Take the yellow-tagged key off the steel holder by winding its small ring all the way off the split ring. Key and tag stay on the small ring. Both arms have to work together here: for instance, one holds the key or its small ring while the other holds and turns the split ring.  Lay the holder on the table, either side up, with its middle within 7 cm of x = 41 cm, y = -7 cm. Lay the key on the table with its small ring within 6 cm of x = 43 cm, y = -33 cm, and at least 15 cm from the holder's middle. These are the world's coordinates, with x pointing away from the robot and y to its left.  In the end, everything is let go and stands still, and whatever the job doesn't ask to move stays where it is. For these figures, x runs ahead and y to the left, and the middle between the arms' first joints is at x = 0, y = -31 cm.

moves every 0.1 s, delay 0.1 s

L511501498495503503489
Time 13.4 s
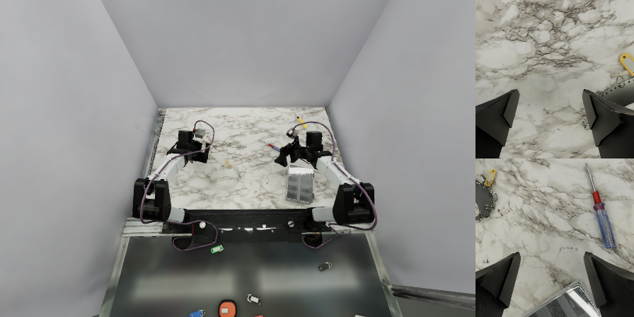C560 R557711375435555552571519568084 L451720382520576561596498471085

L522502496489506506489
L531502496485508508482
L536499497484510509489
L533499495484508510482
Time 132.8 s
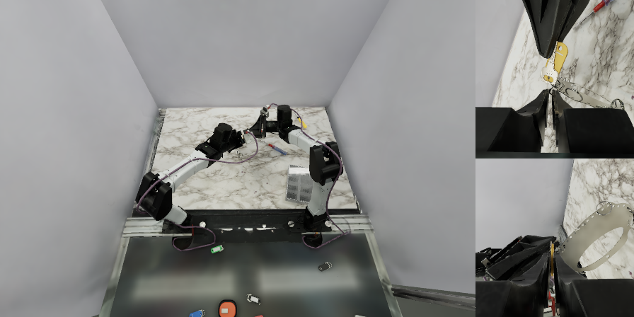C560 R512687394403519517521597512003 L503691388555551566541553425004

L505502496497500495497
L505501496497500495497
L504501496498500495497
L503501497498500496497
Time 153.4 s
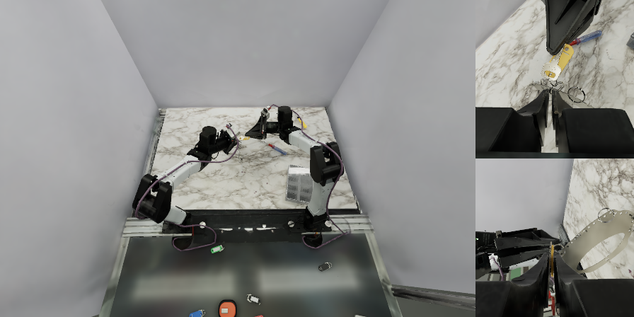C560 R512687392403519517521597512003 L503692385576531557557511418003

R506502496 L493499506501496501498
R505502497 L493499507501496501498
R505502497 L492499507501495501498
R504502498 L492499507501495501498
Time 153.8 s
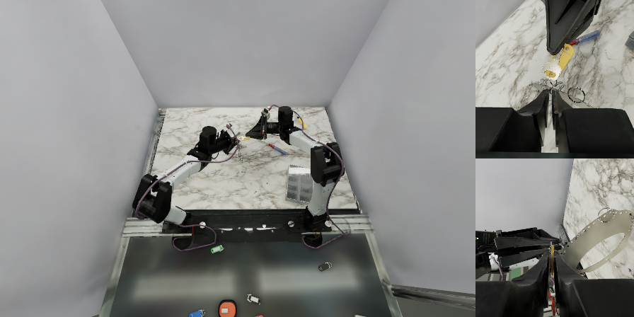C560 R513687392403519517521597512003 L504692385577531556556511418003

R504502498 L492498508501495501498
R504502498 L492499508501495501498
R504502498 L492499507501495501498
R504502498 L492499507501495501498
R504502498 L492499507501495501498
R504502497 L492499508501495501498
R505502497 L492499508501495501498
R505501496 L492499507501495501498
R505501496 L492499508501495501498
R506501495 L492499508501494501498
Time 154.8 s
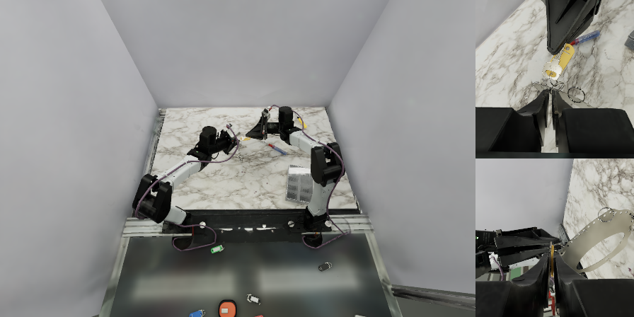C560 R513687392403519517521597512003 L504692384577531556556511418003

R506501495 L491499508501494501498
R506502495 L491499508501494501498
R505502495 L490499509501494501498
R505502496 L490499509501494501498
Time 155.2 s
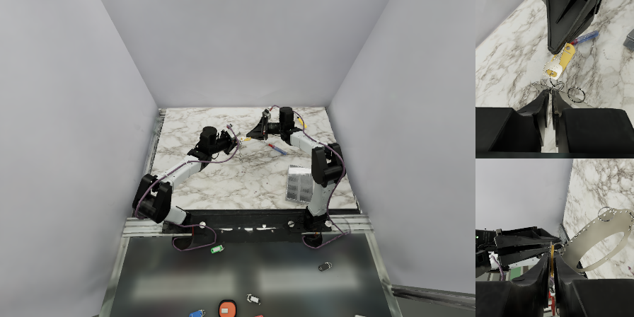C560 R514687391403519518521597512003 L504692384577531555555511417003

R504502496 L490499510501494501498
R503502496 L490499509501494502498
R503502496 L490499509501494501498
R503502496 L490499509501494501498
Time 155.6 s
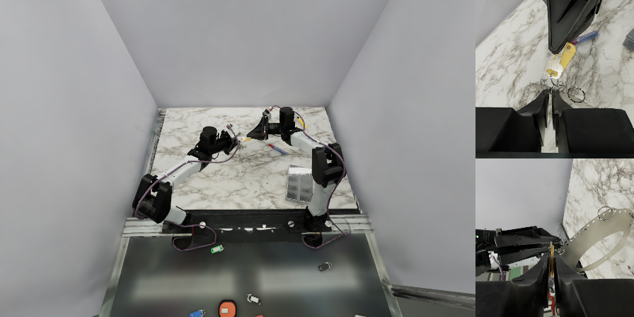C560 R514687391403519518521597512003 L505692384577531555555511417003

R503501497 L490498509501494501498
R503501497 L491499509501494501498
R503501497 L491498509501494501498
R503501497 L491499509500494499498
R503501497500499501498 L490499510499493497498
R503502497 L490499509498493495498
R502501496500499502498 L491500509497494493498
R501501497 L490500509497494491498
R501502497499499503498 L490500510497494489498
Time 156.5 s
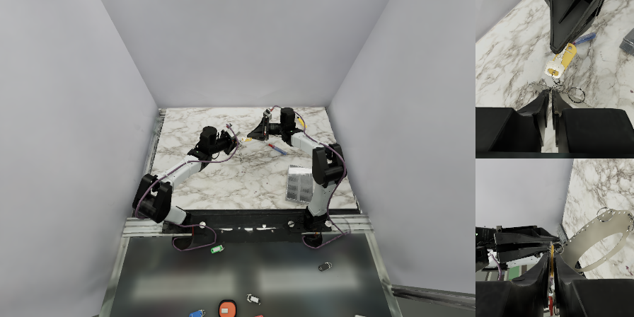C560 R515687391403518518520597514003 L505692384578530555556506417003

R500502497498499503498 L489500510497493489498
R500502497498499503498 L490500510497493488498
R500501498499499503498 L490499510497493488498
R499501497499499503498 L490499510497494488498
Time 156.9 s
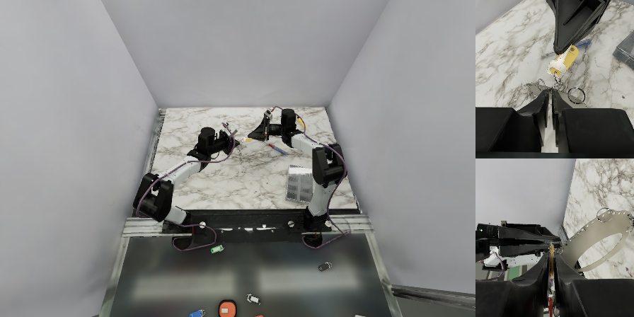C560 R515687391403515519518597515003 L505692384580526555557497418003

R499502497499499503498 L490500509497494488498
R499503497499499503498 L490501509497494487498
R499503497500498503498 L490500509497494487498
R498503498500498503498 L490500509497494487498
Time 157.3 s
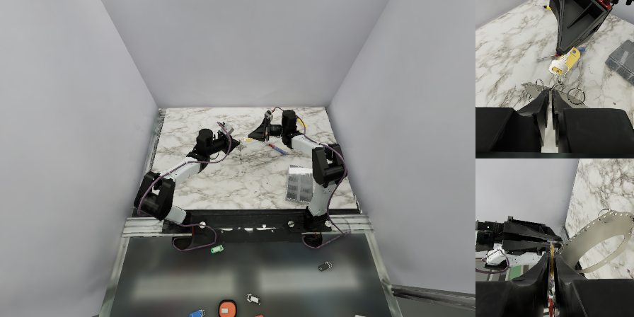C560 R516687391403513520516598515003 L505692384582520554557487419003

R498503498500498503498 L490500509497494488498
R498505498499498503498 L490501509496493489498
R497506498 L490503509496493489498
R497507498499498502498 L489503509496494489498
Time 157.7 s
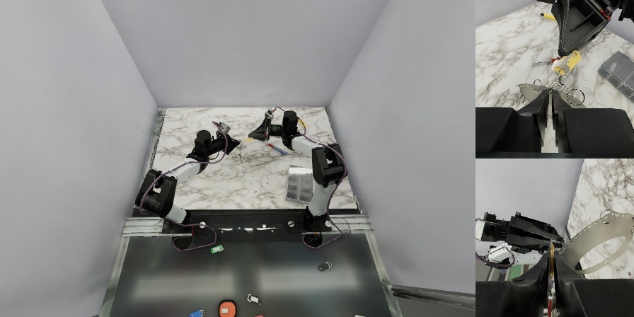C560 R516686391402509520513598517003 L505691384583513555556478420003

R497506497 L489502509497494490498
R498504497500499502498 L490500508498494490498
R498502497 L490498508500494492498
R498501498 L490497509501494494498
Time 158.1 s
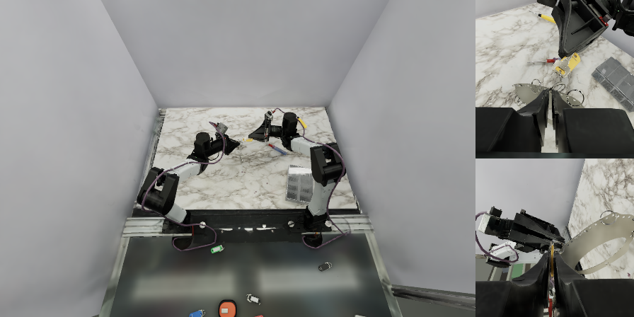C560 R516688391402508519511598517003 L505693384583510554555469422003

R498501498 L490497509502494496498
R498501498 L490497509503494497498
R498501498 L490497509503494498498
R498502498 L490498509503494498498
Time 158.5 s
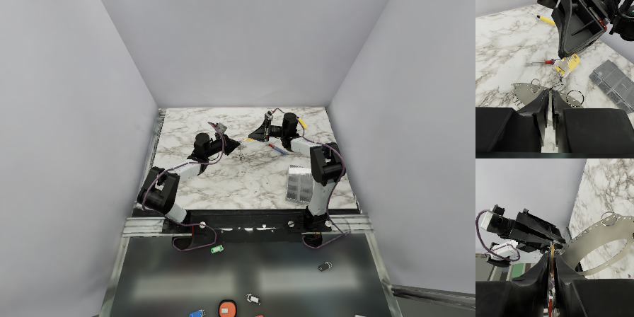C560 R516688391402507519510598517003 L505693384583509555554466423003

R499502499 L490498509503495499498
R499502499 L492498508503495499498
L494498507502496499498
L495498506502497500498
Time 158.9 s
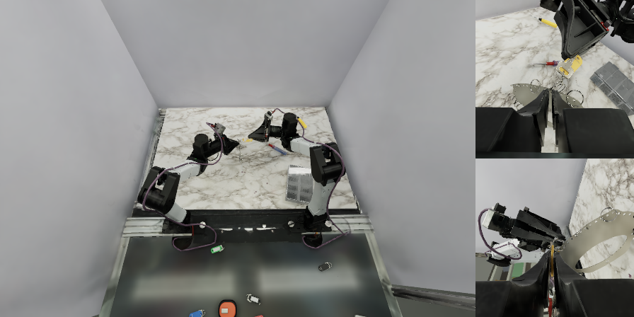C560 R516688390402507519510598517003 L504693385583507556555466423003

L496498505501497500498
L496498505
L497498504
L497498504
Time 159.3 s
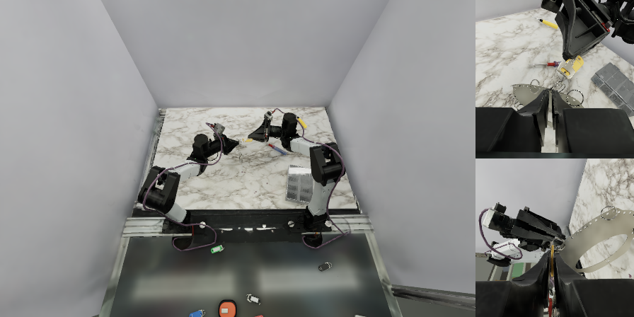C560 R516688390402507519510598517003 L503693385582506556555466424003

L498498503
L498498502
L499498501
hold
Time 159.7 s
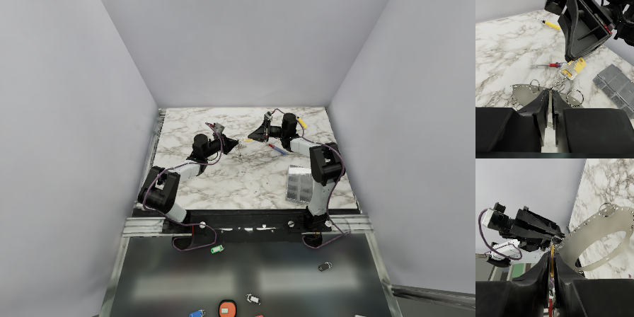C560 R516688390402507519510598517003 L503692386581506558556466425003

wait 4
L500499500500500498498
R500500500 L500499500499499495498
L500499500498499492498
R500499500 L500500499498499490498
L500500500497499488498
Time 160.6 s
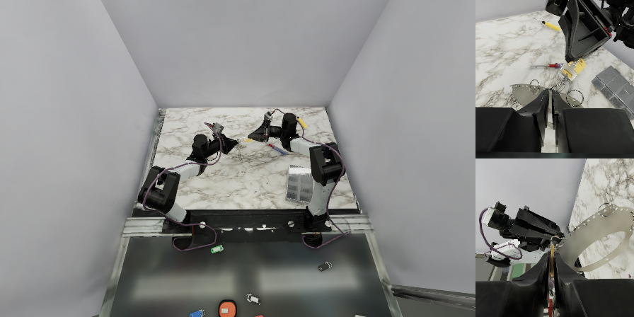C560 R516688390402507519510598517003 L502692386581505559556464426003

R499499500 L501500499497499487498
L501500499497499487498
L501500499497498486498
L501499498497498486498
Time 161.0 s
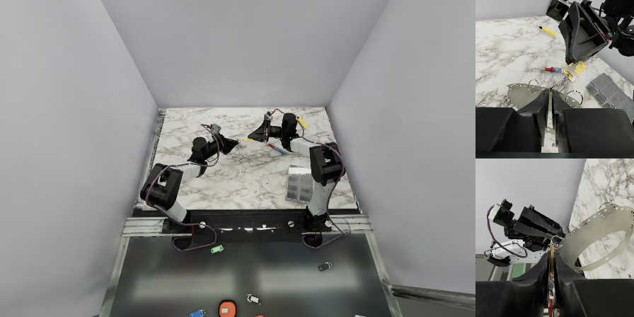C560 R516688390402507519510598517003 L502693386580499560553456428003

R499499501 L501499498497498485498
R498498501 L500498498497498485498
R498498501 L500498499497498485498
R498498501 L500497498497498485498
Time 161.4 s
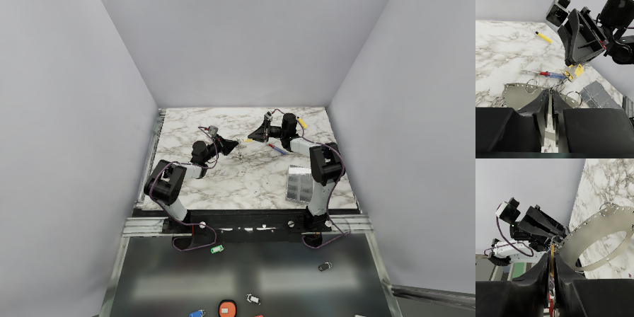C560 R516688390402507519510598516003 L502693386579492561549447430003

R498497501 L500497498497498486498
R498497501 L500497498497498486498
R498497501 L501497498497498486498
R499498501 L501497497498498487498
